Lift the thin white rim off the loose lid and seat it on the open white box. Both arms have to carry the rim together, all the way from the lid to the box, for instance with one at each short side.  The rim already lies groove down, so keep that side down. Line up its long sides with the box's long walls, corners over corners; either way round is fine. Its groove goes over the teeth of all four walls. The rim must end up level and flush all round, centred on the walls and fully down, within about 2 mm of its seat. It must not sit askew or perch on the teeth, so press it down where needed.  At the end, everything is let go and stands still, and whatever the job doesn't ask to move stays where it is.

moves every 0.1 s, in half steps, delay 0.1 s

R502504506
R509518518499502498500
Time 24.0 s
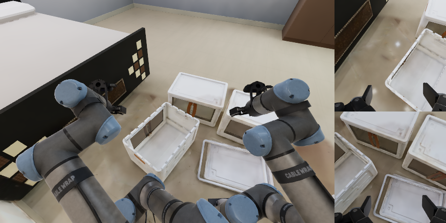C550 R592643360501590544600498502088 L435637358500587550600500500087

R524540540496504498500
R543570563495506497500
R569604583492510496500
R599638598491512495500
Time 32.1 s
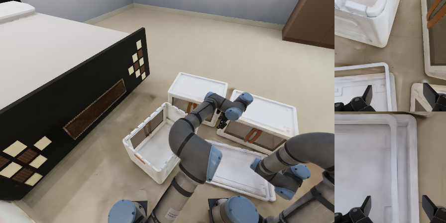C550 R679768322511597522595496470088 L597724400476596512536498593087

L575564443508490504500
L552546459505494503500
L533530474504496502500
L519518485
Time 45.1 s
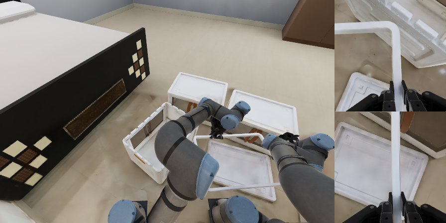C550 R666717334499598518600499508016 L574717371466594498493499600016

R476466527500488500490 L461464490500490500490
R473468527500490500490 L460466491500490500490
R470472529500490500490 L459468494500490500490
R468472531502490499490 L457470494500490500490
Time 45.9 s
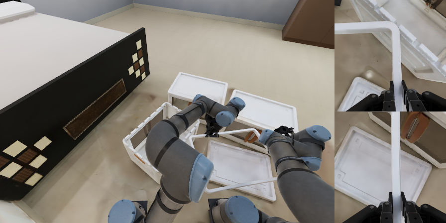C550 R659710341498598518599499517016 L564711370466594495485499599016

R467476532500490500490 L458474495500490500490
R467478532500490500490 L458476498500490500490
R464482532500492500490 L458480498500490500490
R464484532500492500490 L456482499500490500490
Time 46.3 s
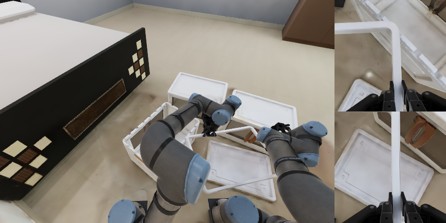C550 R655708344497598518598499520016 L560708369467594494481499598016

R462486533500492500490 L456482499500490500490
R462486533500492500490 L454484501500492500490
R462486533500492500490 L454484501500492500490
R462486533500492500490 L454484501500492500490
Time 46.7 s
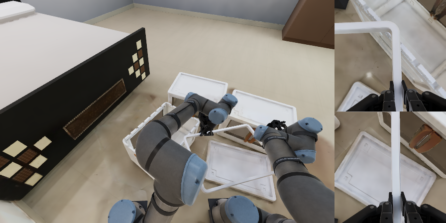C550 R651707348496598518597499524016 L554707370467594493477499597016

R462486533502492499490 L457484501500492500490
R462486533502492499490 L457486501502492499490
R462488533502492499490 L457486501502492499490
R461490531500492500490 L456488502502492499490
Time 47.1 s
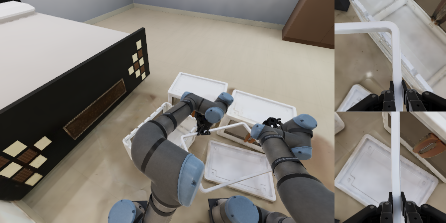C550 R647705351496598518596499527016 L549705370467594492474499597016

R459490532500492500490 L457488504500492500490
R459490532500492500490 L457490504500492500490
R459490532500492500490 L457490504500492500490
R459492532500492500490 L457490504500492500490
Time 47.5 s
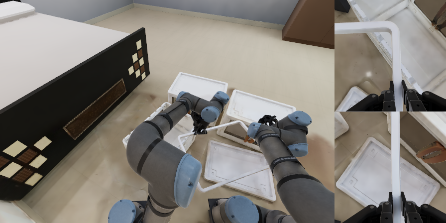C550 R642704355495598518595499530016 L544704370468594491471499596016

R461492531500492500490 L457490504500492500490
R461492531500492500490 L457490504500492500490
R459492532500492500490 L457490504500492500490
R459494532500492500490 L457492504502492499490
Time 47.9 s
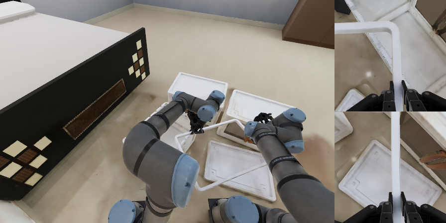C550 R637703359495598518594499533016 L539704371468594490468499595016

R459494532500492500490 L457492504502492499490
R458496531500492500490 L457492504502492499490
R458496531500494500490 L458492505500494500490
R458496531500494500490 L458492505500494500490
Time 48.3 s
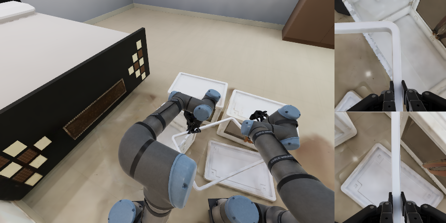C550 R633703362494598518593499536016 L534703371468594489465499594016

R460496530500494500490 L458492505500494500490
R459496532500494500490 L458492505500494500490
R459496532500492500490 L458494505500494500490
R459496532500492500490 L458494505500494500490
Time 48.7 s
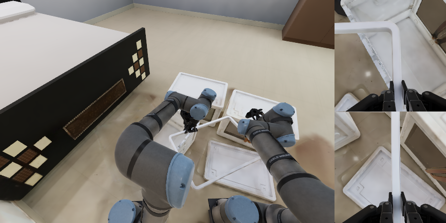C550 R628702365494598517592499538016 L529703372468594488463499593016

R458498531500492500490 L458494505500492500490
R458498531500492500490 L458494505502492499490
R458498531500494500490 L458494505502492499490
R458498531500494500490 L458494505502494499490
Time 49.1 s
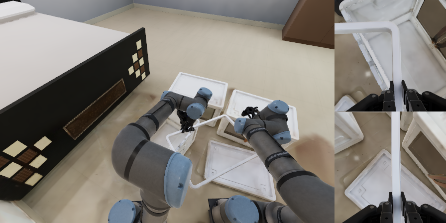C550 R623702369493598517591499541016 L524702373469594487460499592016

R458498531500494500490 L458494505500494500490
R458498531500494500490 L460494504500494500490
R459498532500494500490 L460494504500494500490
R459498532500494500490 L460494504500494500490
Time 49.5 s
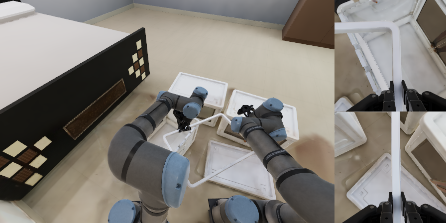C550 R618702373493598517590499544016 L519702374469594486457499590016

R459498532500494500490 L460496504500494500490
R457498532500492500490 L458496505500494500490
R457498532500492500490 L458496505500494500490
R457496532502492499490 L458496505500494500490
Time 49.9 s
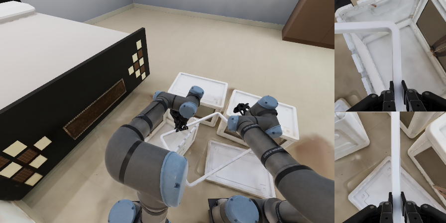C550 R613702376492598516589499546016 L514702375470594485455499589016

R458498531502494499490 L460496504502494499490
R458498531502494499490 L460496504502494499490
R458498531500494500490 L460496504502494499490
R458498531500494500490 L461496506500494500490
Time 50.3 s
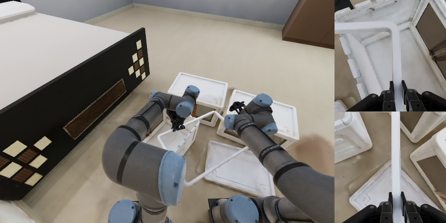C550 R608702380492598516587499549016 L509702375470594485452499588016

R458498531500494500490 L461496506500492500490
R458498531500494500490 L461496506500492500490
R458498531500494500490 L460496504500492500490
R455500531500494500490 L460496504500494500490
